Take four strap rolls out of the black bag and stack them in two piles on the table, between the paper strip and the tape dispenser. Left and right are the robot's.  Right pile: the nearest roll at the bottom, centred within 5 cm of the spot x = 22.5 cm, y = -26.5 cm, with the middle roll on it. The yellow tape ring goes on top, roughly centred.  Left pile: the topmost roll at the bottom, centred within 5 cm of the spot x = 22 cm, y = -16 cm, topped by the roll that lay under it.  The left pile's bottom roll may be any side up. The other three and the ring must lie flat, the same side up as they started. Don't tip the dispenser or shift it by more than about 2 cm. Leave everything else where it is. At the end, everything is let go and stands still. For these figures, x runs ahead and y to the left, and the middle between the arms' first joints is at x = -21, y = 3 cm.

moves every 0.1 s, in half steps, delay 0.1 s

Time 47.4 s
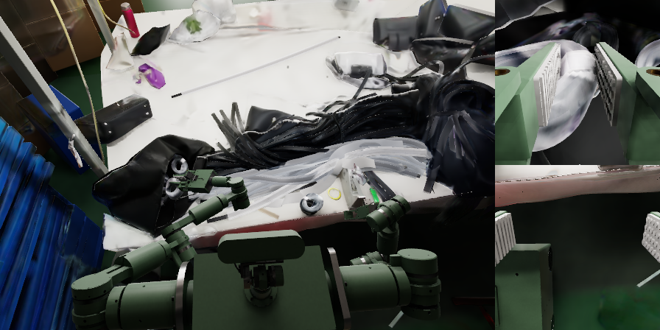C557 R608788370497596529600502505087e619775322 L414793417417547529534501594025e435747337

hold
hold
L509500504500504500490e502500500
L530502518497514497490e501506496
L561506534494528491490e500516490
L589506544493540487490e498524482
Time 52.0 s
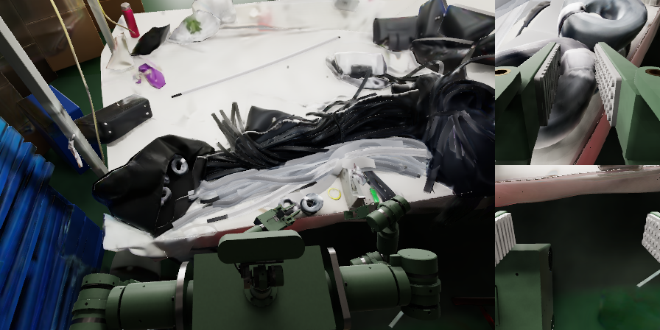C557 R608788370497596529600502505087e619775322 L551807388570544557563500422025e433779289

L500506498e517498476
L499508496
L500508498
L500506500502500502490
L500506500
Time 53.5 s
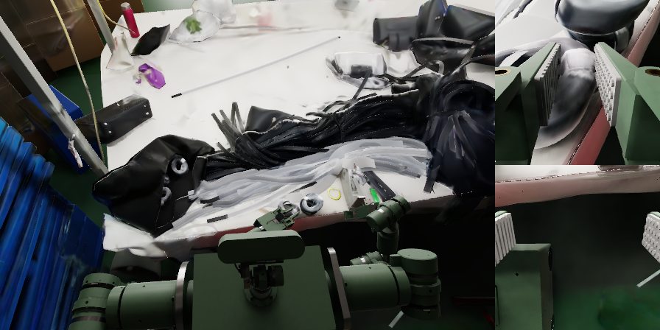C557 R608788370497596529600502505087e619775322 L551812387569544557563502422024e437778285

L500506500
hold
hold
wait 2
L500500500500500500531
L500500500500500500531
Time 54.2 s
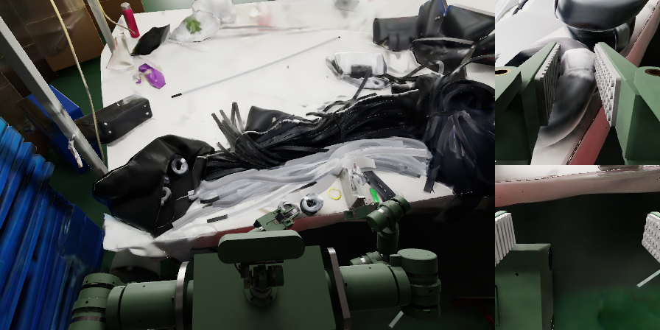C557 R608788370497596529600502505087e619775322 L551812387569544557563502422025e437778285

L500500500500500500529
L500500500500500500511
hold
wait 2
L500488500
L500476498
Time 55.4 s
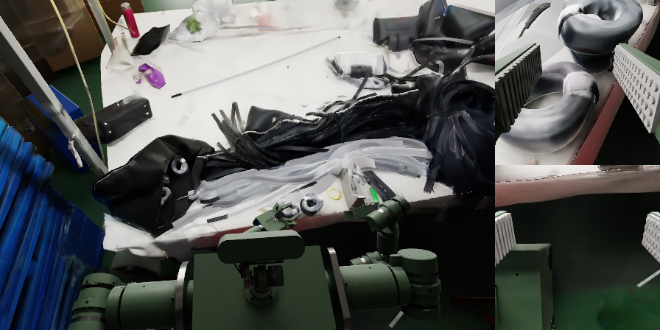C557 R608788370497596529600502505087e619775322 L550805386569544557563502422053e436779285

Le510498490
hold
hold
hold
L498500502498500500500e501500506
L490500510494496501500e501498512
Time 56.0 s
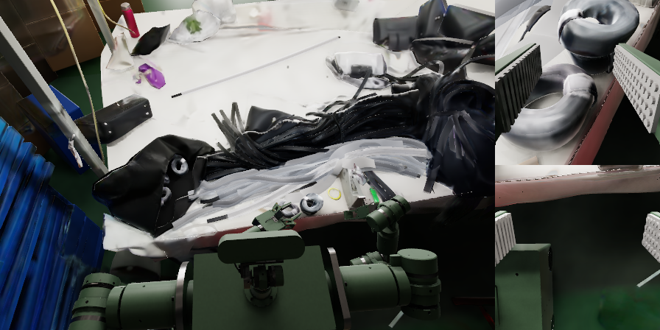C557 R608788370497596529600502505087e619775322 L550804386569545557563502422053e437778284

L480500521488490503500e499498523
L469498527484484503500e499496533
L458492534482480504500e498494539
L447488540480474504500e499490545
L438484544478468503500e499488551
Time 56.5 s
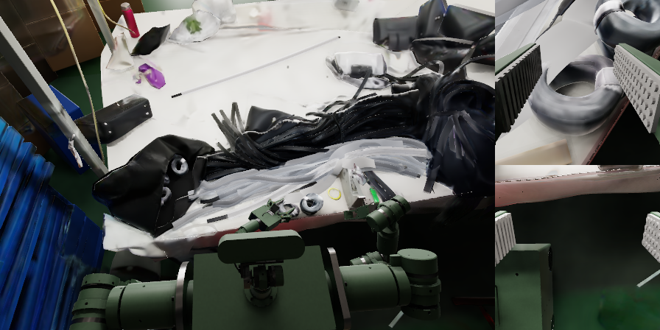C557 R608788370497596529600502505087e619775322 L541804392560555559573493432053e437777291

L428476546478464503500e498486556
L420468546482460502500e498482556
L415462543484458499500e497480554
L410458536485456497500e497478554
L411452532489454496500e497476552
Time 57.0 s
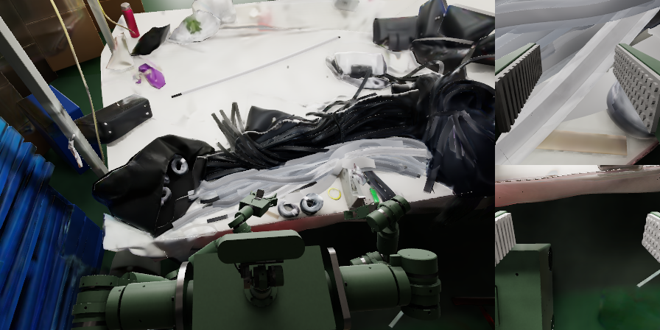C557 R608788370497596529600502505087e619775322 L519797403535567565593483467053e436773305

L414450527491454498500e500474549
L420450519495458497500e501474545
L431454513497464497500e498478537
L442462508499470496500e498482531
L458468505499478496500e498486521
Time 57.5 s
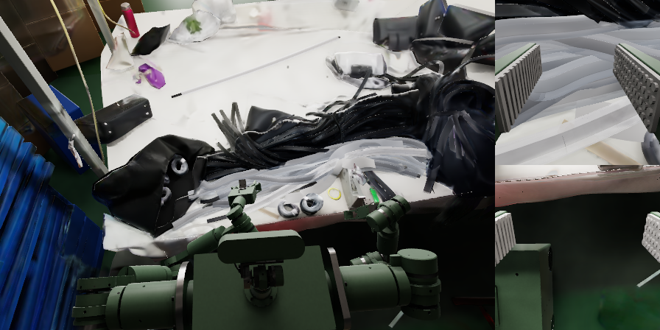C557 R608788370497596529600502505087e619775322 L498785408511571570598479506053e436767316

L474482502500486498500e501492512
L492492502e499496504
hold
hold
hold
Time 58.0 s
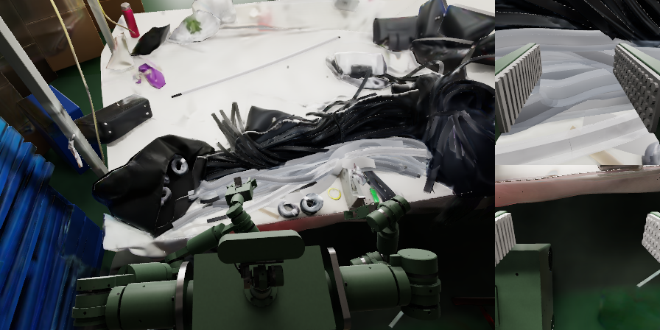C557 R608788370497596529600502505087e619775322 L493782409505571571596478515053e436765319

hold
L481510506498494502500e497500503
L431536521493474508500e492496510
L368562534490450512500e486492519
L317570535492434518500e481490525
L282566522495422524500e480486529
L273550502497418525500e478484531
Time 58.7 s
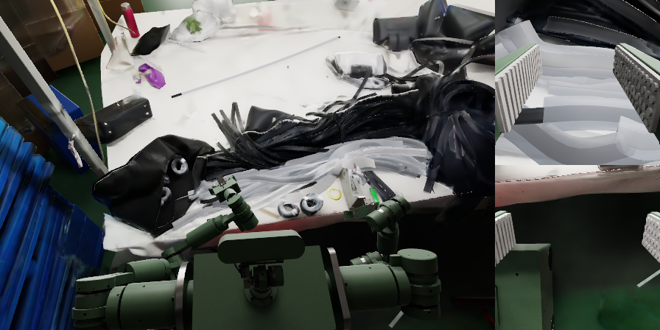C557 R608788370497596529600502505087e619775322 L460796415469574560583490555053e433763323

L283530481502420526500e480482529
L313512469505430525500e481484525
L362502466507448521500e484488520
L420496478505470513500e490492510
L470498492501490506500e497496505
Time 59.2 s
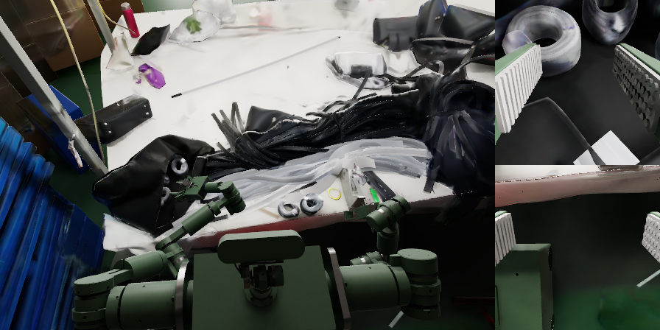C557 R608788370497596529600502505087e619775322 L413801409426561529536500593053e428760329

L495500497
hold
hold
hold
L491502504500500500486
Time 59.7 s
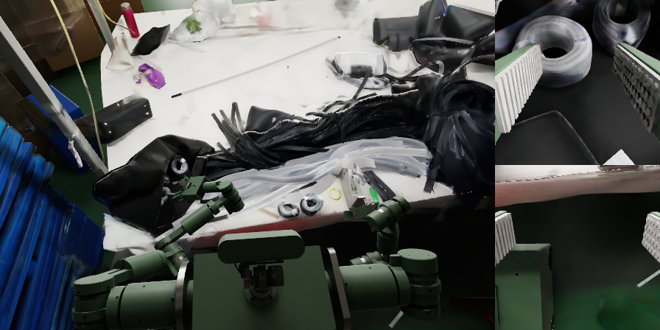C557 R608788370497596529600502505087e619775322 L411801409424560527534500594053e428760330

L483506506500500500486
L486504503500500502489
L488504503
L486506503
L486506503
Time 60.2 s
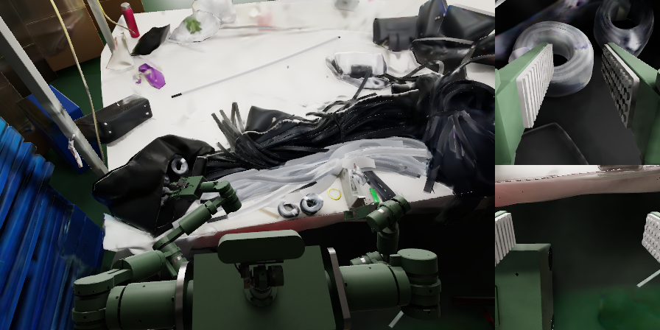C557 R608788370497596529600502505087e619775322 L407802410424559528534500594037e426760330

L489506504
L489506504
L488506503500498502500
L490504502
L492504502
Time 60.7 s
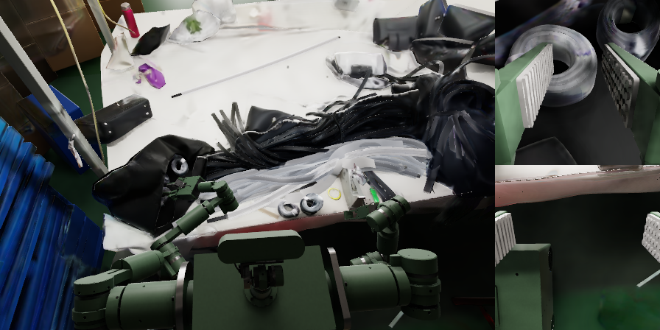C557 R608788370497596529600502505087e619775322 L404804410423558527534501594037e424761330

L494506501
L494506501
L494506501
L496504501
L496504501
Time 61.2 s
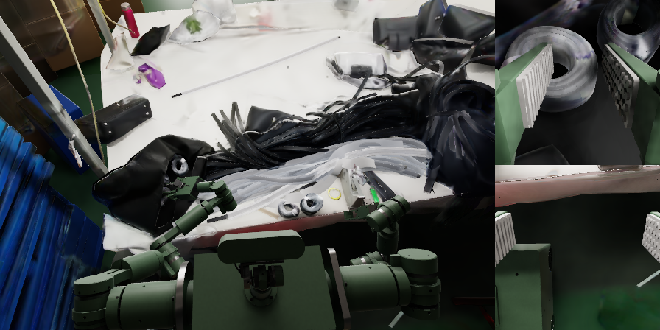C557 R608788370497596529600502505087e619775322 L403805411423558527534500594037e423761330

L496504501
L496504501
L496504501
L498502500
L498502500
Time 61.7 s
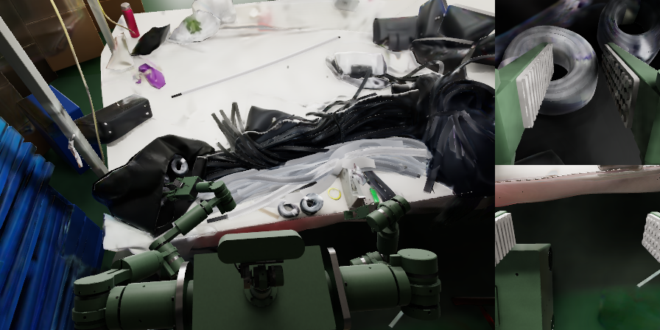C557 R608788370497596529600502505087e619775322 L402806411423558527534501594037e423761330

L496504501
L496504501
L496504501
L496504501
L496504501
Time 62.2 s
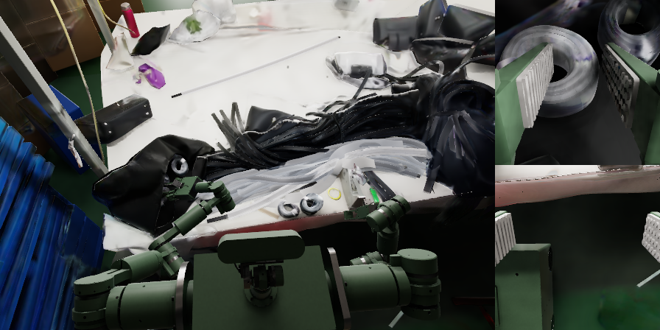C557 R608788370497596529600502505087e619775322 L401807412423558527534500594037e422761330

L498504500
hold
hold
hold
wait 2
L500500500500500500463
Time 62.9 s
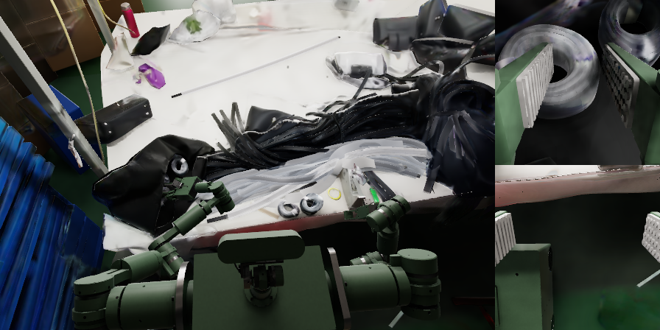C557 R608788370497596529600502505087e619775322 L401807412423558527533500594037e422761330

L500500500500500500463
L500500500500500500474
L500500500500500500483
L500500500500500500483
L500500500500500500483
L505492503
L510484506
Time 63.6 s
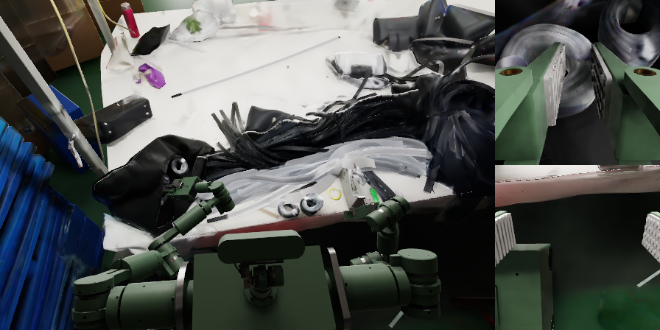C557 R608788370497596529600502505087e619775322 L401807412423558527533500594018e422761330

L512482510
L512482510
L512486510
L510492508
L510494508
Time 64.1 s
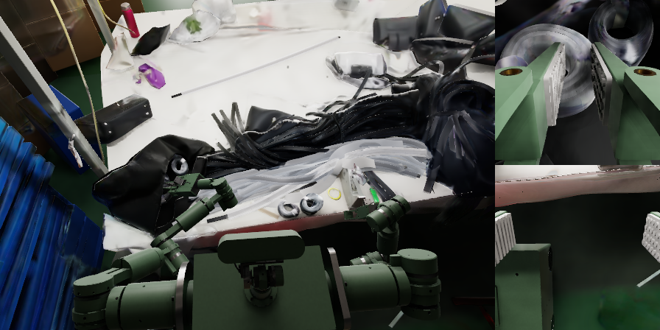C557 R608788370497596529600502505087e619775322 L404804414423558527533501594018e425758332

L508494507
L510490508
L514488509
L510480506
L503476503
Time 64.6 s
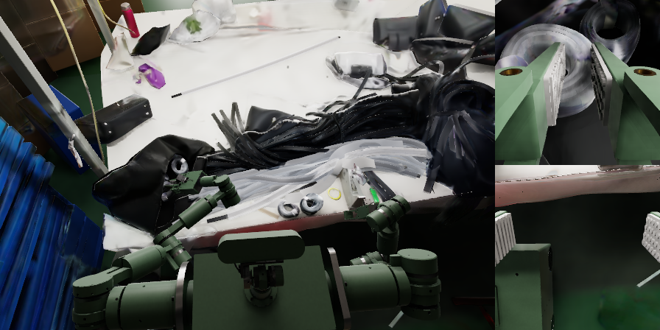C557 R608788370497596529600502505087e619775322 L406801416423558527533501594018e427755334

L500486502
L500496502
hold
hold
L513498505498506498490e503502497
L550494516497520497490e510506492
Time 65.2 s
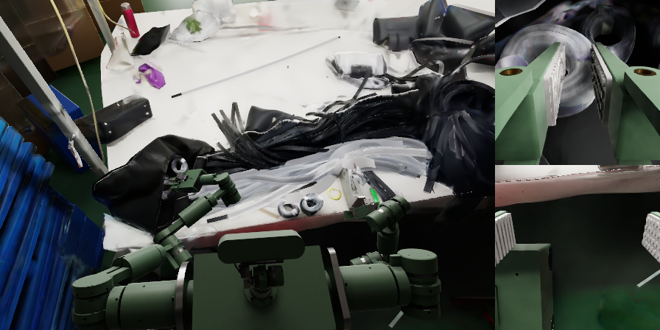C557 R608788370497596529600502505087e619775322 L407799416424558527534501594018e428755334

L596486526498536492490e519512482
L635474530497548488490e527516476
L667460525499558486490e533516470
L686442517503566487490e535518464
L687426503506566489490e537518461
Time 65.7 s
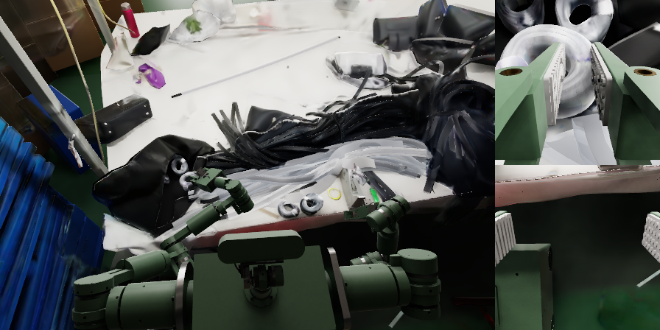C557 R608788370497596529600502505087e619775322 L441791423447565555570497571018e434758329

L678414490508562490490e537512463
L655406481512556489490e534510466
L624410475512546491490e526510468
L589426477511534494490e521506475
L550456485507520496490e511504485
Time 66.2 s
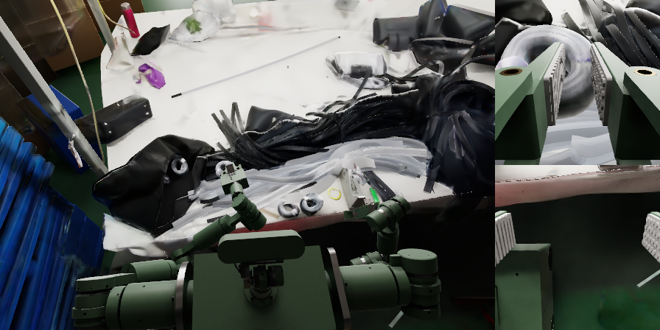C557 R608788370497596529600502505087e619775322 L481768420488561578596486526018e442761320

L517484494504508499490e503504493
L503498497
hold
hold
hold
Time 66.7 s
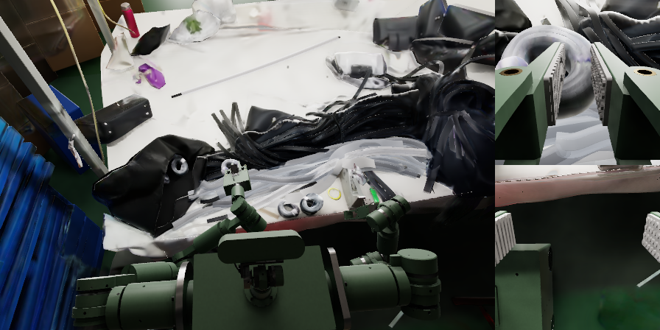C557 R608788370497596529600502505087e619775322 L486764418493559581597484519018e443762318

hold
L506504501498504500490e500500500
L529518500497516505490e496504499
L555536498496530509490e489510496
L578552491495542513490e484514493
L596564481493552516490e482518492
L610572468495560513490e477520489
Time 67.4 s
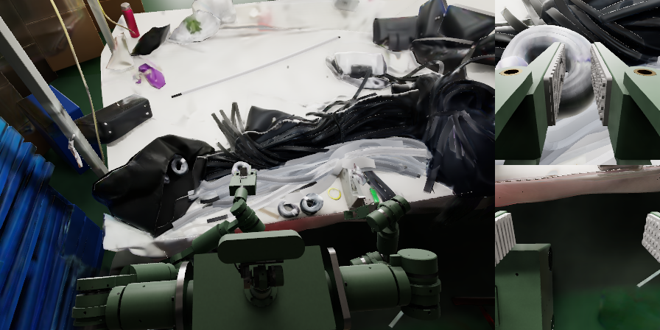C557 R608788370497596529600502505087e619775322 L500773417510562578599493493018e441764317

L615574453496564511490e473524487
L614572439498566511490e473522487
L610564429501564506490e472522486
L600556423502558502490e472522486
L588548422503552497490e474520485
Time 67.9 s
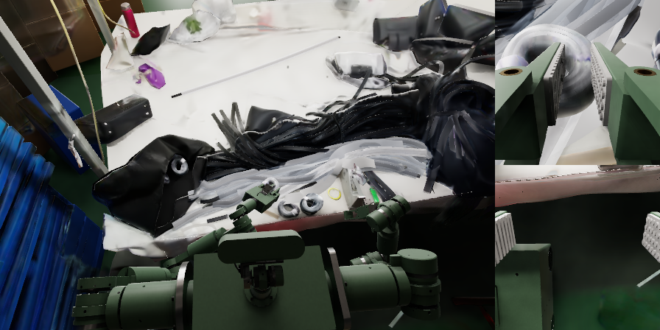C557 R608788370497596529600502505087e619775322 L529789404544565562581501441018e435769314

L573536429505544495490e476518485
L556526439505536495490e479514488
L539516453505526495490e484510491
L521508473503514495490e490506494
L506504490e498502498
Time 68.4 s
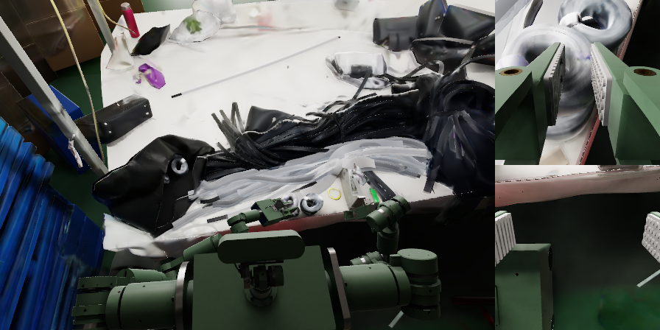C557 R608788370497596529600502505087e619775322 L548797386568560542552502414018e429773311

hold
hold
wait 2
R500500500500500500460 L500506500
R500500500500500500460 L500512500
R500500500500500500460 L498512498e525508466
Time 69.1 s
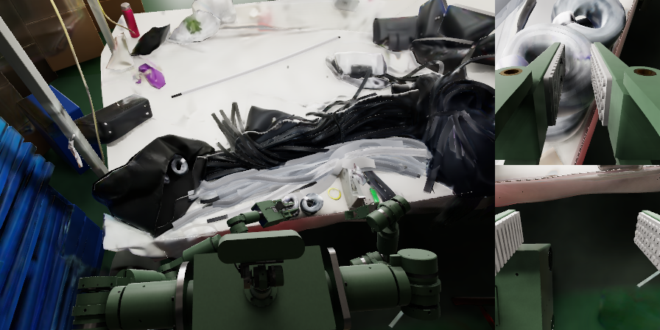C557 R608788370497596529600502505069e619775322 L548798385569559542551501414018e429773310

R500500500500500500466e536494496 L498510498e532508458
R500500500500500500486e544492497 L502510498
R504500499 L500508500
L500506500e520500479
L500508498e525500474
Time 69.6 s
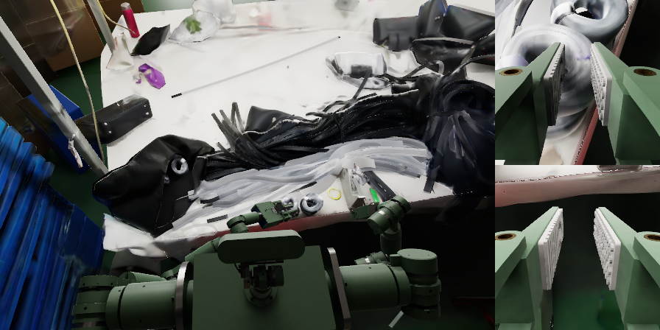C557 R609788370497596529600501505024e623775322 L548801385569559542551502414018e432775304

Re534492497 L502508498
Re536492496 L500506500
L500504500
L500504500e515498486
L500504500e517498484
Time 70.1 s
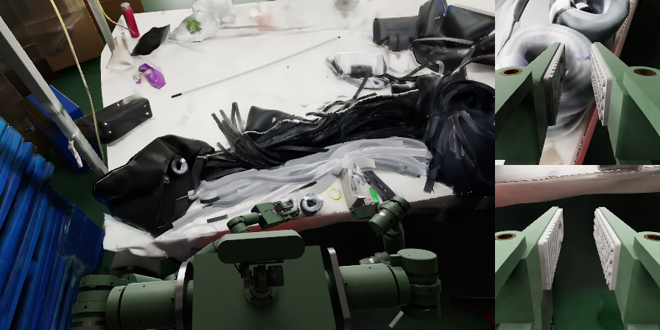C557 R609788370497596529600501505024e627774322 L548802385569559542551502414018e435775301

L502504498
Re530492498 L500506500
Re532492497 L500506500
L500504500
L500504500
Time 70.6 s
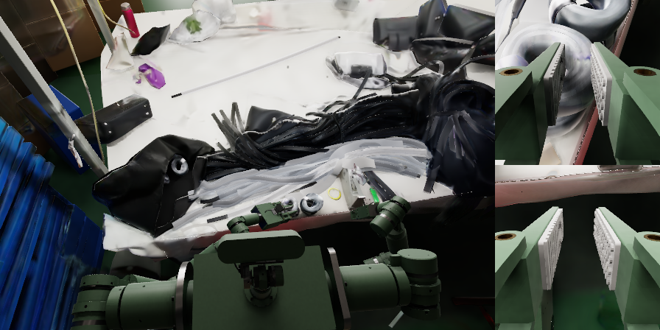C557 R609788370497596529600501505024e631773321 L548804385569559542551501414018e436775298

L500506500e510498492
Re528490498 L500506498e512498489
Re530490498
hold
hold
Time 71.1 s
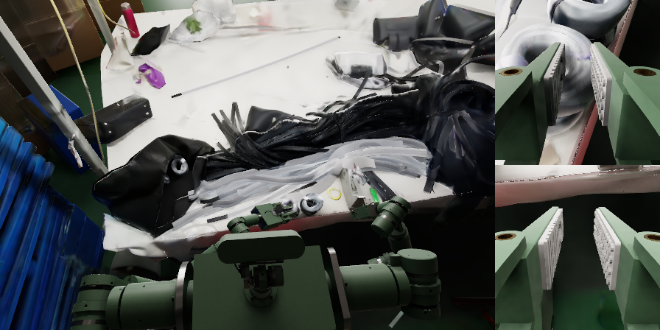C557 R609788370497596529600501505024e633772321 L548805385569559542551501414018e437775297

hold
hold
hold
hold
L500500500500500502525
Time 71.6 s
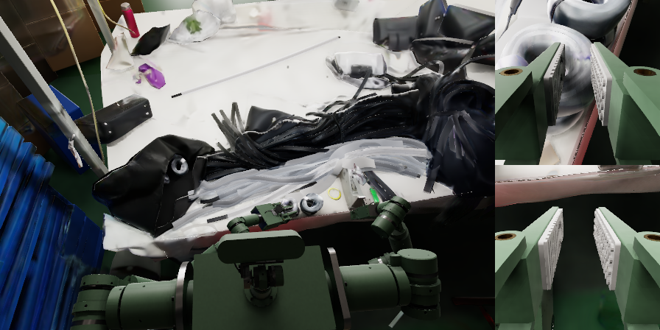C557 R608788370497596529600502505024e634772321 L548805385569559542551501414018e437775297

L500500500500500502525
L500500500500500500523
L500500502500500500507
hold
hold
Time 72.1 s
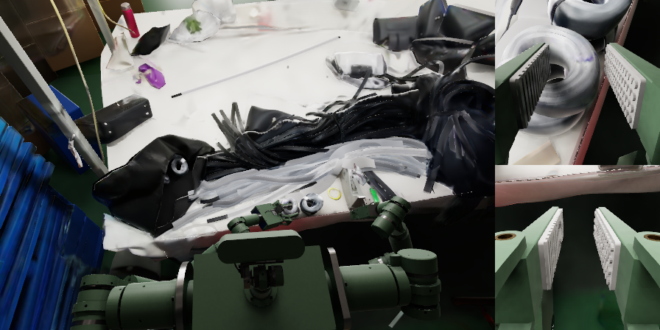C557 R608788370497596529600502505024e634772321 L548805385569559542551502414041e438775297

hold
L500488500
L500476500
L498472498
L495472497
L493474495
L493474495
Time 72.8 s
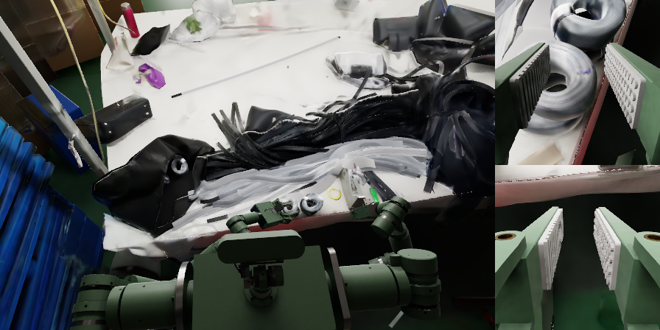C557 R608788370497596529600502505024e634772321 L547799384569560542551502414041e438775298

L495486497
hold
hold
hold
L483492508e495500505
L441468521498498500500e479504517
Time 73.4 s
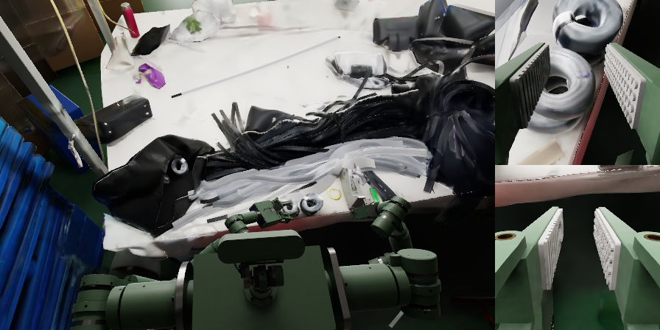C557 R608788370497596529600502505024e634772321 L545796384569559542551502414041e437775298

L398440530e463506528
L381422528e454506532
L391424517e457504530
L428446507504502499500e470502521
L472478504e487502507
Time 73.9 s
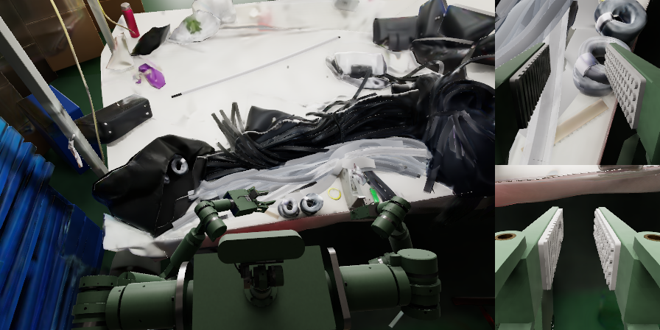C557 R608788370497596529600502505024e634772321 L520780389568560542551501414041e429776304

L494496501
hold
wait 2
R501502506500506502500e498500502
R500504520497520507500e490500508
R498506539494536511500e478498519
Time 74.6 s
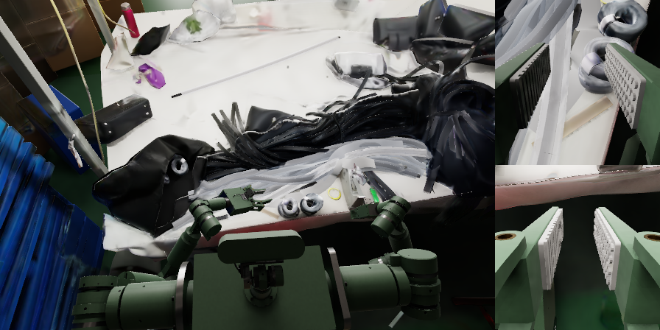C557 R609789371497596529600503501024e633771322 L518779389569559542551502414041e428776305

R498508558495552515500e469498527
R498514568492566520500e462496531
R498520574488574521500e453494537
R498524574486580521500e447490540
R495530571486582519500e445488540
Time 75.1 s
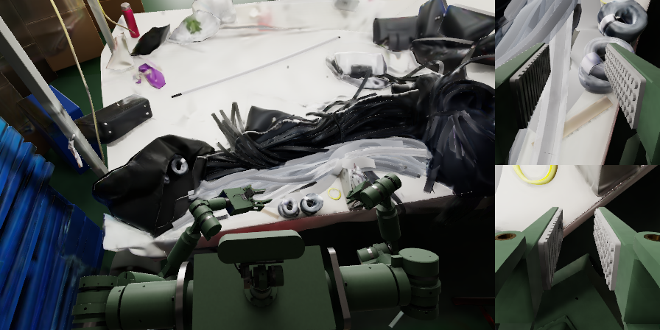C557 R609793388496597523581516444024e624770330 L518779389569559542551502414041e428776305

R491536563483580516500e443484541
R489538554480576512500e443480541
R485540542479570509500e445478538
R482538532482562504500e449478531
R480534523484552499500e454480526
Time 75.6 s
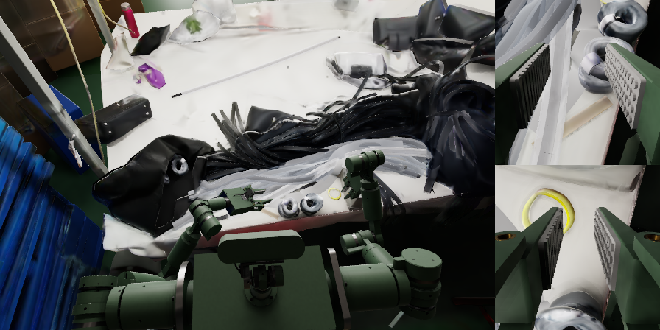C557 R606803403497600509520510403024e610766339 L518779389569559542551502414041e428776305

R481528514485540499500e464480522
R486520509489528498500e473486516
R491510504494516499500e484492510
R496504501498506500500e495496503
hold
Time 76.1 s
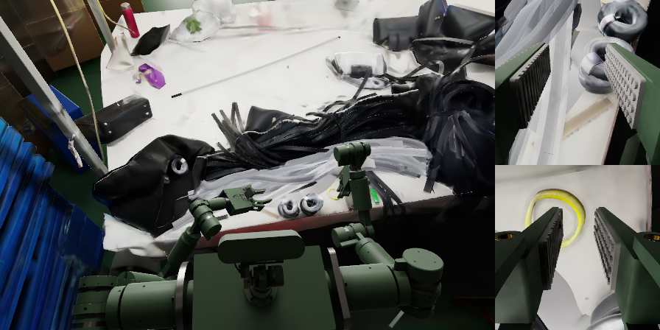C557 R603808406500600500492500400024e602762344 L518779389569559542551502414041e428776305

hold
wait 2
R494508499500506500500
R490514500500512498500
R489514498500512498500
R491514498500510500500
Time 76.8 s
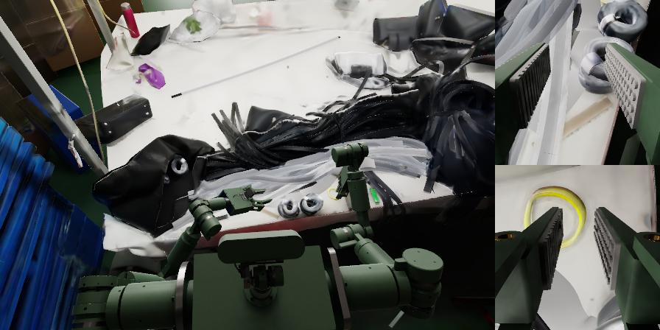C557 R602810406500600500487500401024e601763343 L518779389569559542551502414041e428776305

R492514500500508500500
R492512500500508500500
R494510499498506500500
R496510499498504500500
R498510498
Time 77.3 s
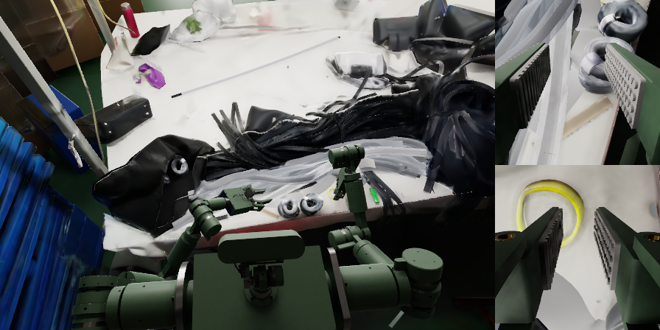C557 R600813406500600499478500402024e599764342 L518779389569559542551502414041e428776305

R498510498
R498510500500502500500
R500508500
R500508498
R498506498500502500500
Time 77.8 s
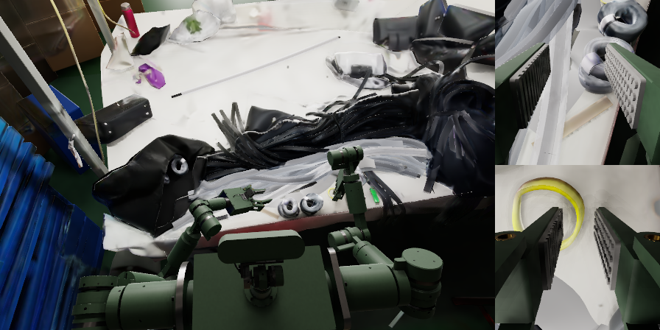C557 R600816406500600500477500403024e599764341 L518779389569559542551502414041e428776305

R500504500
R500504500
R500506500
R500506500
R500506500
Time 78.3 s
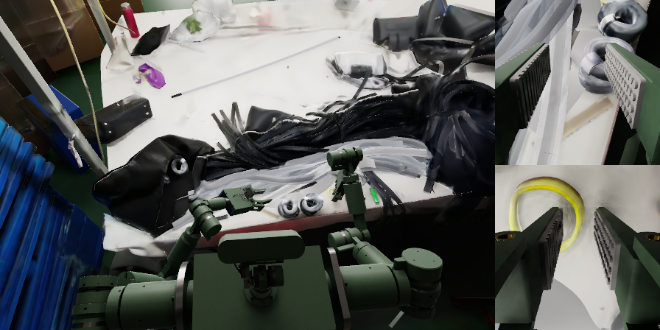C557 R599817406500600500476500403024e598765340 L518779389569559542551502414041e428776305

R500504500
R500504498
R500506498
R500506500
R500504500
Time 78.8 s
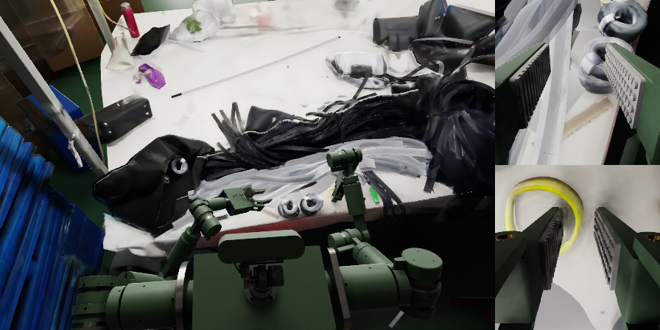C557 R599818406500600500476500403024e599765340 L518779389569559542551502414041e428776305

R500504500
R500504500
hold
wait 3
R500500500500500500495
R500500500500500500495
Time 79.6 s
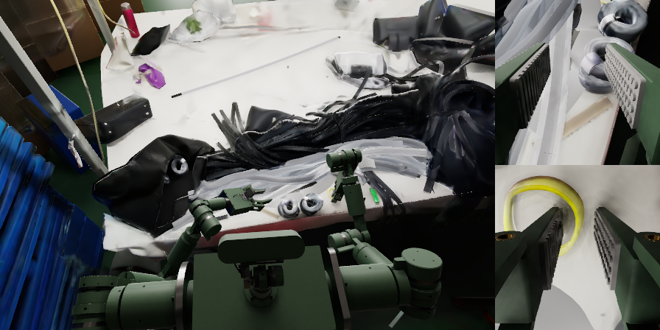C557 R599819406500600499476500403023e599766340 L518779389569559542551502414041e428776305

R500500500500500500495
R500500500500500500491
R500500500500500500495
R500500500500500500493
R500500500500500500495
